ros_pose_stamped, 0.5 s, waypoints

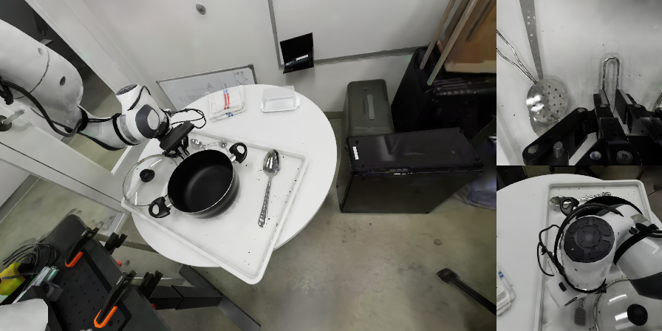R 578 185 25, -1 -1 -100, -99 11 1, 16. Camera 391 -463 604, 35 49 -80, 52 -81 -26
pose: {position: {x: 0.5776, y: 0.1853, z: 0.0254}, orientation: {x: 0.667, y: -0.745, z: 0.000, w: 0.005}}
gripper: {position: 0.0160}

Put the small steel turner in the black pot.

pose: {position: {x: 0.5658, y: 0.1538, z: 0.1461}, orientation: {x: 0.666, y: -0.746, z: -0.002, w: -0.002}}
gripper: {position: 0.0002}
